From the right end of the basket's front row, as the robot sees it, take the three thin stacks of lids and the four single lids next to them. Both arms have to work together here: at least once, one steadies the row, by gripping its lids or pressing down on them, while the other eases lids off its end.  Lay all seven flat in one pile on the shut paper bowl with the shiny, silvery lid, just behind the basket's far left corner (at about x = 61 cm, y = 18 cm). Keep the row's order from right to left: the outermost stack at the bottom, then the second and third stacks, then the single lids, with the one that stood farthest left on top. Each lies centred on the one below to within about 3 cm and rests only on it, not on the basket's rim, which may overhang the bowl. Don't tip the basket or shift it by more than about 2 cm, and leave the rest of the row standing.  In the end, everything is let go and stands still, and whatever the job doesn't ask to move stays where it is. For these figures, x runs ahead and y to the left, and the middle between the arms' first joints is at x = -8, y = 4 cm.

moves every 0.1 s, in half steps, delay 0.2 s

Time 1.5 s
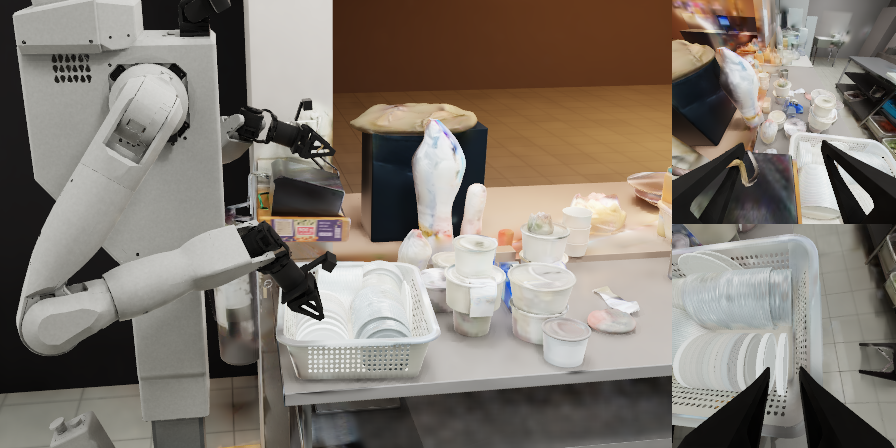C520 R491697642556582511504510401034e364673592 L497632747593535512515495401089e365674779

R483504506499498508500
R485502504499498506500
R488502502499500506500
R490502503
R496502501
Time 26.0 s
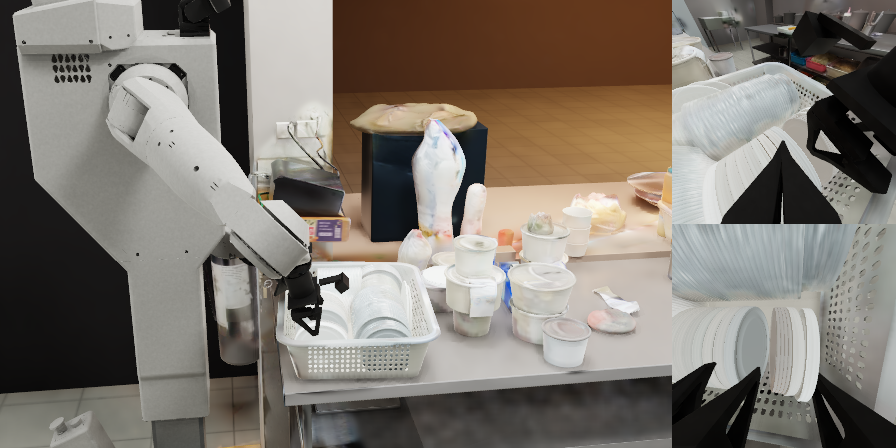C520 R487711656526595515502515401054e470620547 L491703671575539446441500419000e372678775

R505494509502500498490 L498508502
R505494507502500498490 L498508502
R503496505500500498490 L498508502
R502496502500500500490 L498508502
R502498502500500500490 L498508502
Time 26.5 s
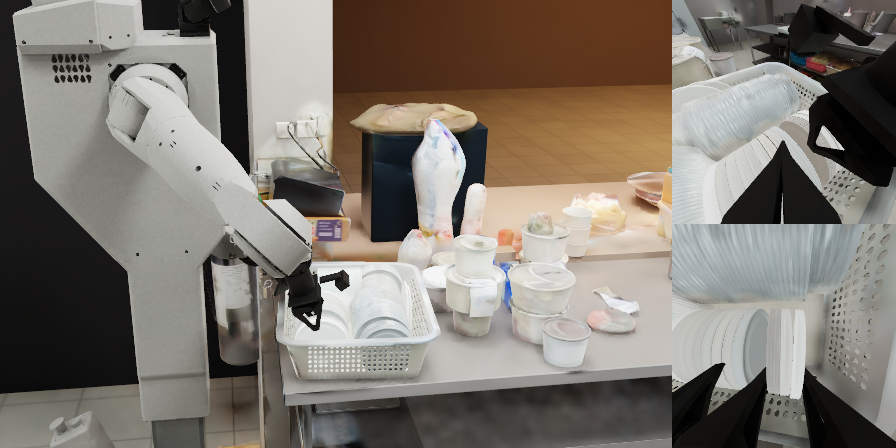C520 R488710657527595515502515401037e471620548 L491703671575539446441500419000e372678775

R500498502500500500495 L498508502
R500500500500500500495 L498508502
R500500500500500500495 L498508502
R500500500500500500505 L498508502
L498506502
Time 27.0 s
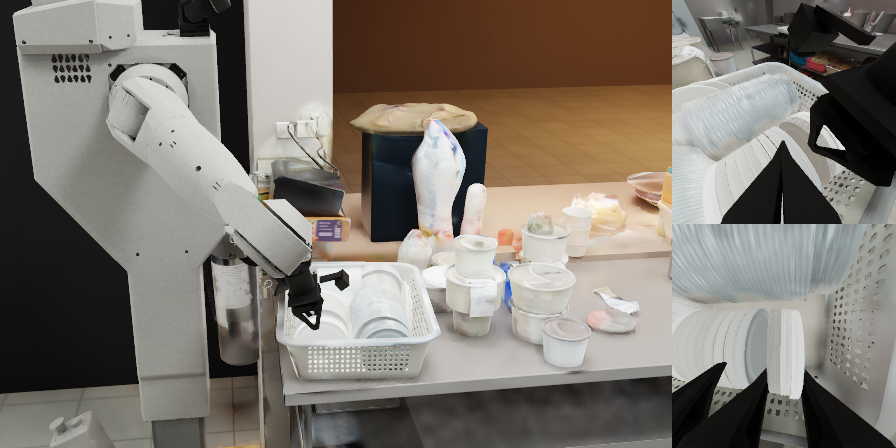C520 R487710657527595516502516401035e471620548 L491703671575539446441500419000e372678775

L498508502
L498508502
L498508502
L498508502
L498508502
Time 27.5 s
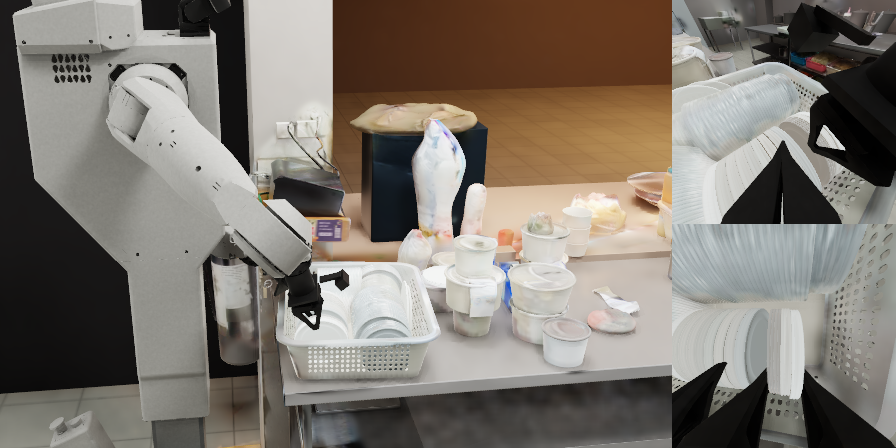C520 R487710657527595516502516401035e471620548 L491703671575539446441500419000e372678775

L498508502
L498508502
L498508502
L498508502
L498508502
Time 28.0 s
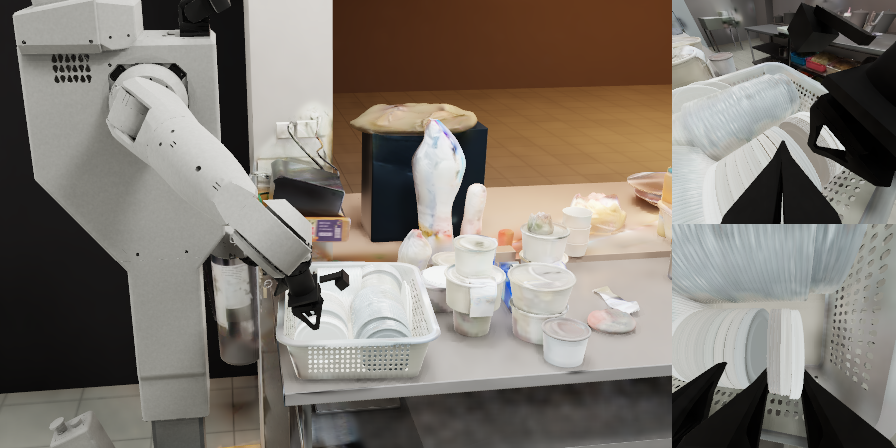C520 R487710657527595516502516401035e471620548 L491703671575539446441500419000e372678775

L498506502
L498508502
L498508502
L498506502
L498508502
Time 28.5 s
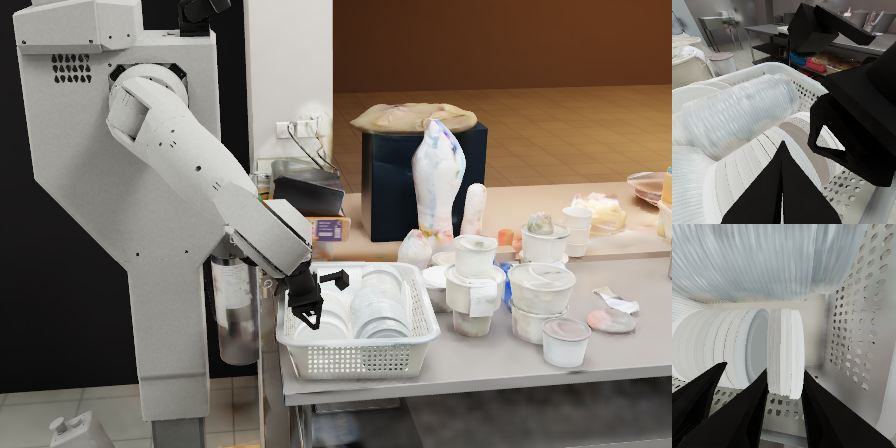C520 R487710657527595516502516401035e470620547 L491703671575539446441500419000e372678775

R499486496502498498500 L498508502
R499472490507496495500 L498508502
R505448482511496492500e438488451 L498508502
R512434473514496488500e418482440 L498508502
R503456478509496491500e432494454 L498508502
R497458477513496494500 L498506502
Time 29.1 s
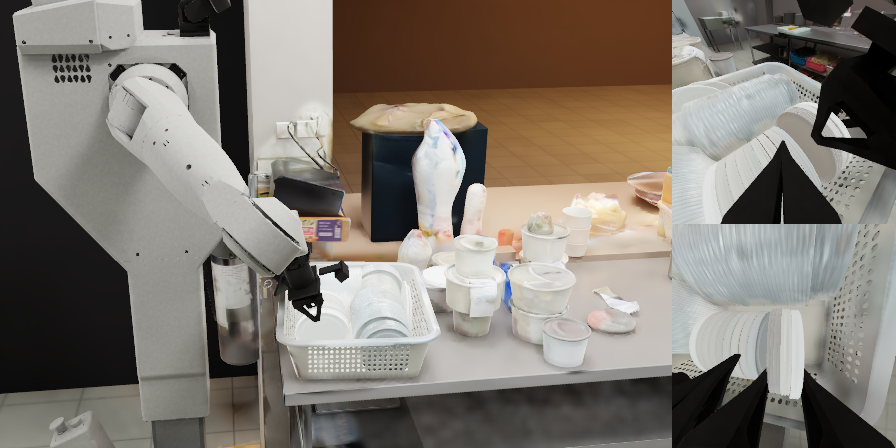C520 R489703657530593522506521402035e465617543 L491703671575539446441500419000e372678775

R501448482519494493500 L498508502
R514438484520496491500 L498508502
R533432484520498487500e433466460 L498508502
R534432491522496485500e436470467 L498508502
R519440495524492489500e442470469 L498508502
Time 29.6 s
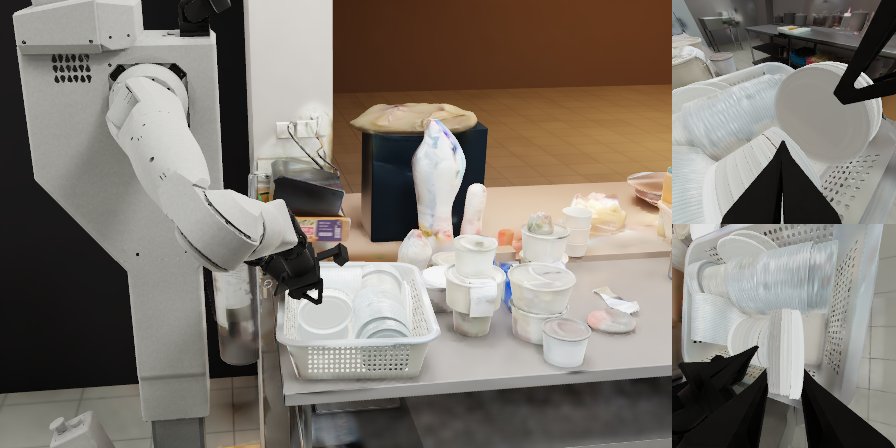C520 R493688652537585537511535407035e449610531 L492703671575539446441500419000e372678775

R514450502523498493500 L498504500
R533452513521504491500 L500500500
R525466522517502494500
R534476533514510498500 L502496498
R537486550514518502500 L504490499
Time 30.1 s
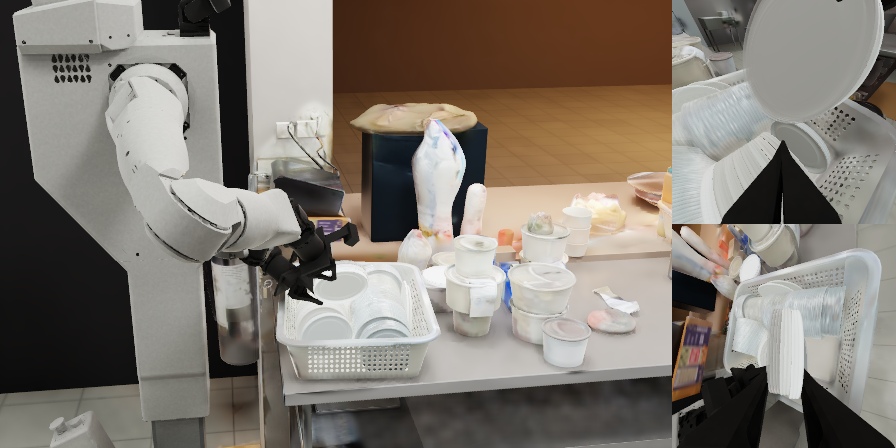C520 R498676655542574552516551415035e443606528 L491703671574540446441500419000e372678775

R539486564516516502500 L504486499
R538486570516514500500 L500478502
R539492568516516500500 L497470506
R538494572516516502500e547568549 L495462509
R521496548510508501500e525550534 L499468506
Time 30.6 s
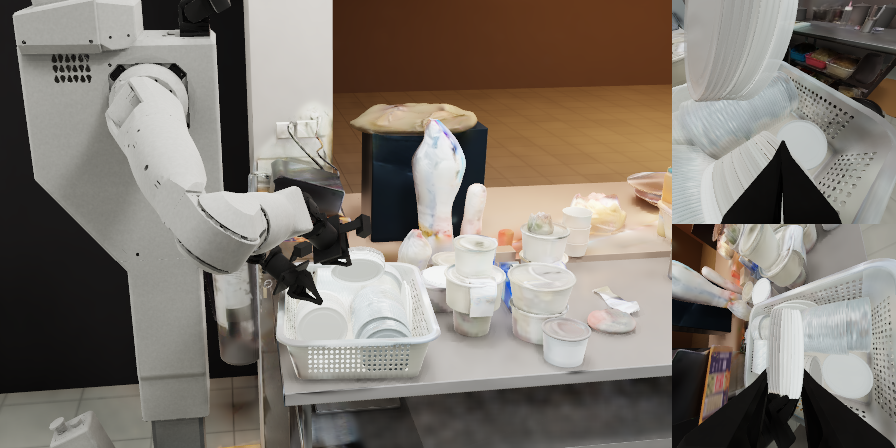C520 R507673667549568554503561421035e452614534 L490703671573543446441500419000e372678775

R516504547510510503500 L493464519489498494500
R521512553511514506500 L487460535483496492500
R536500570516516504500 L477460547481494489500
R523494554510508501500 L482474528489498492500
R523492548510510499500e516548543 L473472518491498495500
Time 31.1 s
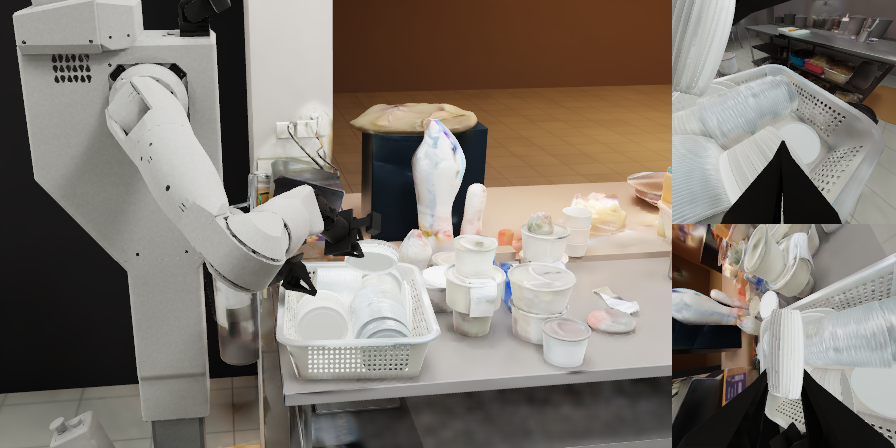C520 R515673679555564554492568427035e461626544 L487698676574538445442496419000e367675780

R531494551512516502500e515560551 L469460522487498490500
R537502566516518502500 L456454524483498490500
R509508552510506503500 L469474520491498495500
R517500549510508501500 L471474518495504495500
R533498551512516502500 L468458514493508491500
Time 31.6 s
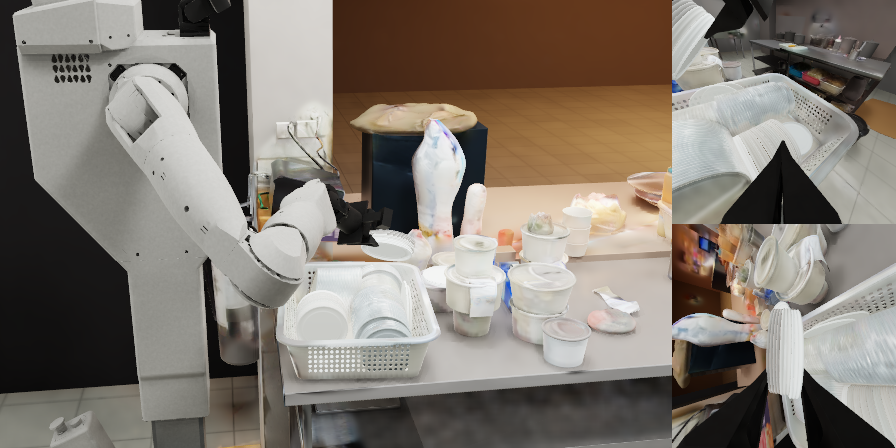C520 R523671692560560553482575436035e468638557 L478695682576531443443492419000e359667788

R545498565516520502500e513564577 L457446516491510491500
R521494553512508502500e502552555 L470468514497506493500
R515506549512508502500 L491480505
R525524548512514504500 L506480499
R544520557514520504500 L511476495495500495500
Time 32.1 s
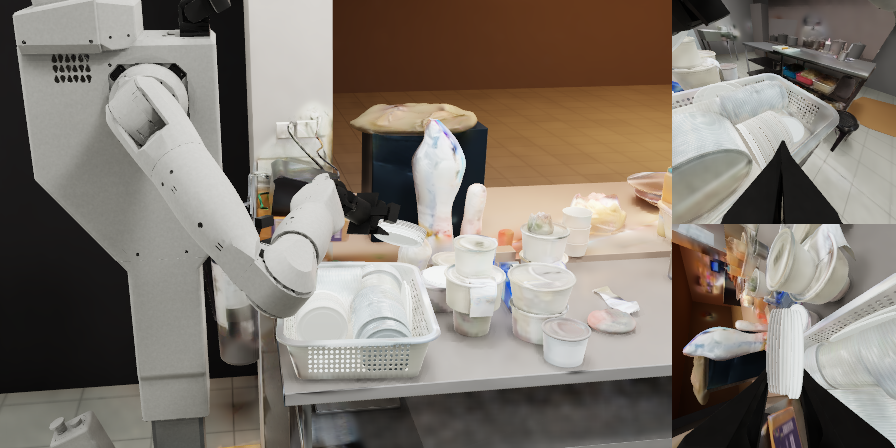C520 R530670704565555552475581447035e471649571 L469691686573529438438491422000e354658797

R523502548510510501500e491548559 L510476497495500495500
R524502546510508497500e484550558 L508482499
R536514548513514494500 L504488499
R541538552510518497500 L502496498
R518524543506508499500
